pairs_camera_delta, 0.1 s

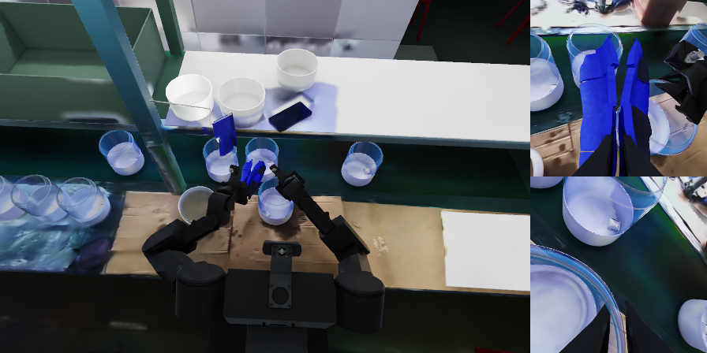R 89 16 1241, -8 -20 98, 72 -69 -8, 14. L -73 32 1120, 41 -31 86, 91 22 -36, 7. Camera 1254, 2 -53 -85

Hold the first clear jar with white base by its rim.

R: position x=+1 y=+10 z=+11 rotation rx=-0.2 ry=+0.9 rz=-0.2 grip=-14 | L: position x=+38 y=-2 z=+12 rotation rx=-0.8 ry=+0.0 rz=+0.0 grip=-7
